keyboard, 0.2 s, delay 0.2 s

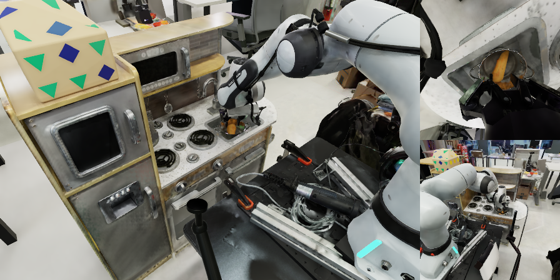R 107 734 968, -4 99 14, -98 -1 -20, 51. Camera 798, 0 65 76, 100 0 0

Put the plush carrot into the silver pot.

> r29 z33
